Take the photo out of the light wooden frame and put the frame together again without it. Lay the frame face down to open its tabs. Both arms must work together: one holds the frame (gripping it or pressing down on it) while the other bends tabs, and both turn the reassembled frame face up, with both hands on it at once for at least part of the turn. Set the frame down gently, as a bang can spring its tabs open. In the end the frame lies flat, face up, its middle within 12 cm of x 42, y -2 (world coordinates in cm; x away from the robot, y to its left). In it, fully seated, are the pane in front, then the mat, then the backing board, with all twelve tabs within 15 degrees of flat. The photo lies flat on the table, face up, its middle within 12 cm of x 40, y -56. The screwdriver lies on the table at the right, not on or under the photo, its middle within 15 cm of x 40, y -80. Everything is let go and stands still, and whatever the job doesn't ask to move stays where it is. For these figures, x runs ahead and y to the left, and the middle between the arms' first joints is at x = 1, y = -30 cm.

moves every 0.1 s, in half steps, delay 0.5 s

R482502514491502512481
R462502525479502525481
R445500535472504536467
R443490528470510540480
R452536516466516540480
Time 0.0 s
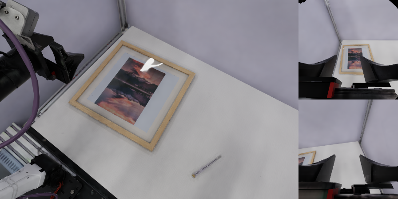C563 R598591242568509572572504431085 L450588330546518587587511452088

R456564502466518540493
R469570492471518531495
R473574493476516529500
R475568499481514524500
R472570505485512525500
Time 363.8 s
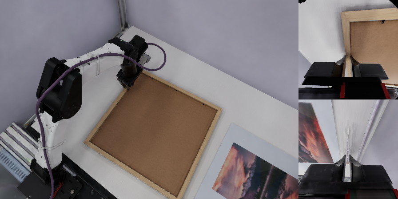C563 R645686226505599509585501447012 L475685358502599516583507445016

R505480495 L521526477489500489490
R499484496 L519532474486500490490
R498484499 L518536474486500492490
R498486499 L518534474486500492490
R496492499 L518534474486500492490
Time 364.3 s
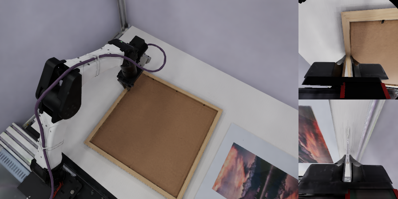C563 R646684226507599510584500446012 L475685357502599516583507445016

R494500498 L518534474486500492490
R494508498 L518534474486500492490
R492508498 L518534474486500492490
R494508498 L518534474486500492490
R494508498 L518534474486500492490
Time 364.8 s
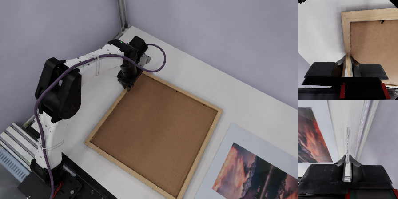C563 R647681226510599510584497446012 L475685357503599516583507445016

R494508498 L518534474486500492490
R494508498 L518534474486500492490
R496508499 L518534474486500492490
R498506499 L518534474486500492490
L518534474486500492490
L518534474486500492490
R499504502 L518534474486500492490
L518534474486500492490
L518534474486500492490
L518534474486500492490
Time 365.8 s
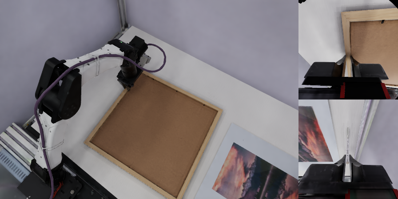C563 R646682225508599510584498446012 L475685357503599516583507445016

L518534474486500492490
L518536474486500492490
L518534474486500492490
R496512501497500503500 L518534474486500492490
R491522502496500507500 L518534474486500492490
R491522502496500507500 L518534474486500492490
R493528502496500507500 L518534474486500492490
R497530503496500505500 L518534474486500492490
R499524504 L518534474486500492490
R498524506 L518534474486500492490
R500524506499500504500 L518534474486500492490
R500528506 L518534474486500492490
R500530506 L518534474486500492490
R502526507 L518534474486500492490
R504522507 L518534474486500492490
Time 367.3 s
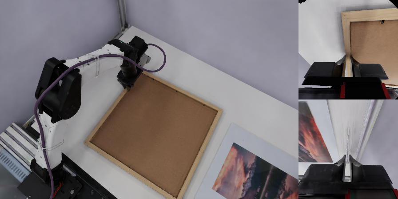C563 R646685225506600508584500446012 L475685357503599516583507445016

R504520507 L518534474486500492490
R504522507499500502500 L518534474486500492490
R502522507 L518534474486500492490
R502520507 L518534474486500492490
R504514507 L518534474486500492490
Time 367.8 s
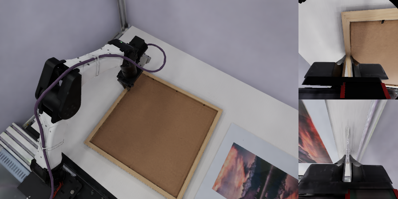C563 R645687224504600507584501446012 L475685357503599516583507445016

R504508507 L518534474486500492490
R506508508 L518534474486500492490
R506508508 L518534474486500492490
R505508505 L518534474486500492490
R501508504 L518534474486500492490
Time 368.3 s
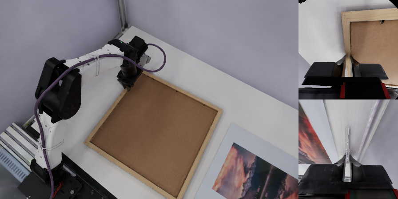C563 R645688224503600507584501445012 L475685357503599516583507445016

R501506502 L518534474486500492490
R501506502 L518534474486500492490
R501506502 L518534474486500492490
R501506502500500500514 L518534474486500492490
R501506502500500500505 L518534474486500492490
R501504502500500500512 L518534474486500492490
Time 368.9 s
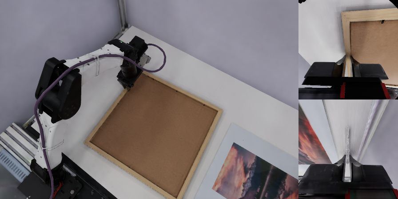C563 R645688225503600507584501445012 L475685357503599516583507445016

R502504499 L518534474486500492490
R502500501504500499507 L518534474486500492490
R503496497 L518534474486500492490
R503492497 L518534474486500492490
R503488497 L518534474486500492490
R502474499505498495500 L518534474486500492490
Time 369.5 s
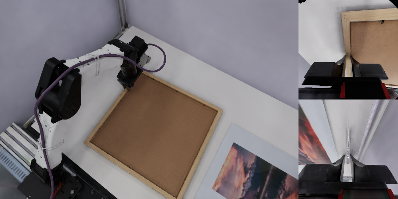C563 R645689225503600506584500445025 L475685357503599516583507445016

R502460499506498493500 L518534474486500492490
R502436499507498489500 L518534474486500492490
R503412497511498484500 L518534474486500492490
R485406519512500487500 L518534474486500492490
R466400540516500488500 L518534474486500492490
R444408559517500492500 L518534474486500492490
R442430553515500498500 L518534474486500492490
R440440552515502500505 L518534474486500492490
R441440550516504502505 L518534472486500492490
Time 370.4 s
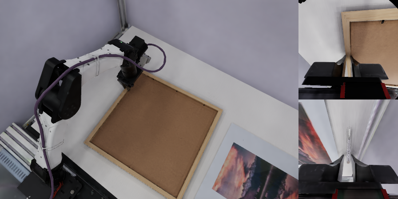C563 R645684227507600507584498445026 L475685357503599516583507445016

R433434556516504502500 L518534474486500492490
R446434545516504500500 L518534474486500492490
R439434550516504500500 L518534474486500492490
R434440550518504501500 L518534472486500492490
R429444555518506503500 L518534474486500492490
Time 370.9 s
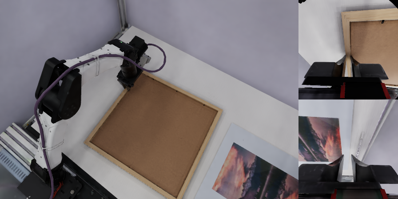C563 R637679238507599512584501446031 L475685357503599516583507445016

R444446547516504500500 L518534474486500492490
R446450554519504499500 L518534474484500491490
R445454556521506499500 L518534474486500492490
R437456562523506500500 L518534472486500492490
R448454552521504498500 L518534474486500492490
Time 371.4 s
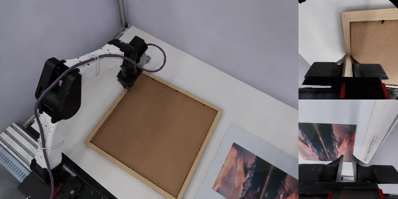C563 R627675249505598517584505446031 L475685357503599516583507445016

R447452558521504498500 L518534474486500492490
R449452559523504498500 L518534474486500492490
R445454566523504498500 L518534474486500492490
R450456553521504499500 L518534474486500492490
R449454557523504500500 L518534474486500492490
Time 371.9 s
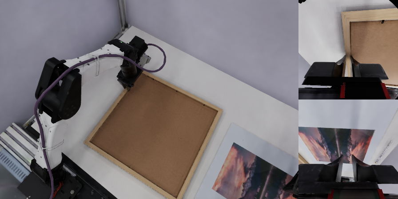C563 R616675260503597523584510446031 L475685357503599516583507445016

R451454559523506500500 L518534474486500492490
R443454565525506501500 L518534474486500492490
R452454555523504500500 L518534474486500492490
R449456557523502500500 L518534474486500492490
R451456557523504500500 L518534474486500492490
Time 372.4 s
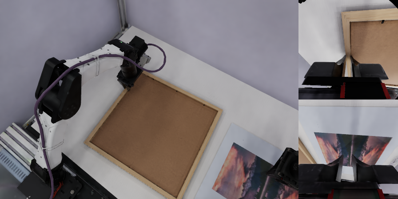C563 R607676271502596528583514447031 L475685357503599516583507445016

R447456566523504500500 L518534474486500492490
R454460554520504501500 L518534474486500492490
R453462558520504501500 L518534474486500492490
R456464561520504501500 L518534474486500492490
R449466571522504502500 L518534474486500492490
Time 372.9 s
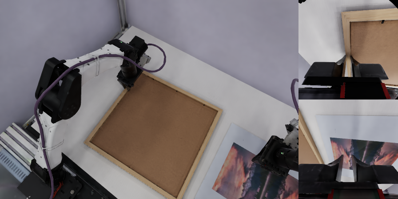C563 R597675283502594535583518447031 L475685357503599516583507445016

R460468562520504501500 L518534474486500492490
R461480568520504501500 L518534474486500492490
R464488571518504501500 L518534474486500492490
R462492577520504501500 L518534474486500492490
R469488566519504499500 L518534474484500491490
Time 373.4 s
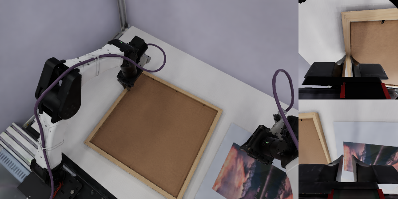C563 R588674292501591541582523448031 L475685357503599516583507445016

R476486558517504498500 L518536474484500491490
R488480553518506497500 L518534474486500492490
R493482550518506497500 L518534472486500492490
R494482544516504496500 L518534474486500492490
R495480540514504495500 L518534474486500492490
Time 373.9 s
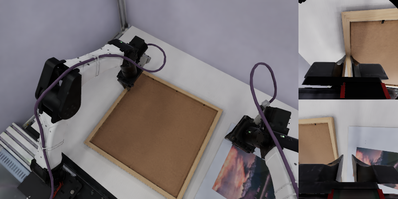C563 R576679303498589546582528450031 L475685357503599516583507445016

R499478535514504495500 L518534474486500492490
R501474534514504495500 L518534474486500492490
R504474532514504495500 L518534474486500492490
R502474530512504495500 L518534474486500492490
R502476530512502495500 L518534474486500492490
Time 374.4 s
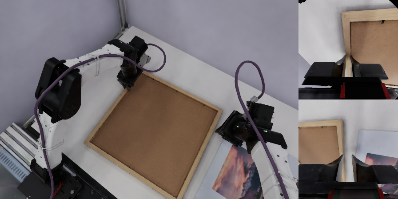C563 R572682309497588548581530450031 L475685357503599516583507445016

R505474526512502495500 L518534474484500491490
R508470523512502495500 L518534474486500492490
R511466520512502495500 L518534472486500492490
R514466518512502495500 L518534474486500492490
R514466518512502495500 L518534474486500492490
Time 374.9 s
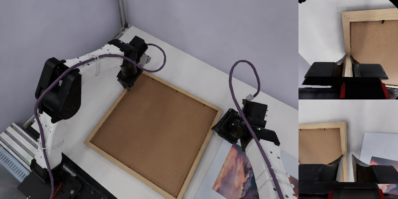C563 R570683311497587549581531450031 L475685357503599516583507445016

R512466518512502495500 L518534474486500492490
R512468516510502494500 L518534474486500492490
R509470511507502496500 L518534474486500492490
R509474506507502498500 L518534474486500492490
R505478504 L518534474486500492490
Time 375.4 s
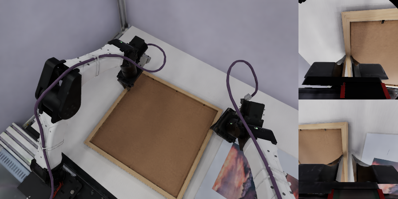C563 R569683312497586550581532450031 L475685357503599516583507445016

R502482499 L518534474486500492490
R502484499 L518534474486500492490
R501484498 L518534474486500492490
R501486498 L518534474484500491490
R499494498 L518534474486500492490
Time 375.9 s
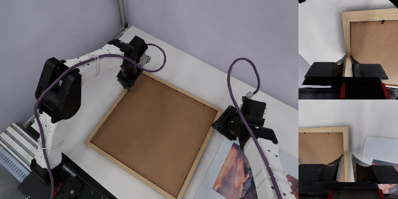C563 R570682314499585553581532450031 L475685357503599516583507445016

R499502496 L518534474486500492490
R499510496 L518534474486500492490
R497510495 L518534474486500492490
R497510495 L518534474486500492490
R497510495 L518534474486500492490
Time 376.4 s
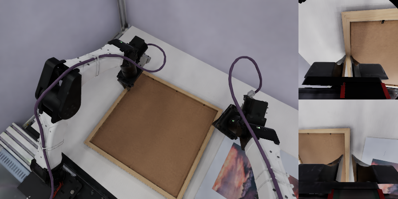C563 R571678315500584555581532451031 L475685357503599516583507445016

R499510496 L518534474486500492490
R499510496 L518534474486500492490
R499508496 L518534474486500492490
R499508496 L518534474486500492490
R499508498 L518534474486500492490
R500504500 L518534474486500492490
R500504500 L518534474486500492490
L518534474486500492490
R496506499498500499485 L518534474486500492490
R494510500496498499485 L518534474486500492490
R494518500496498499489 L518534472486500492490
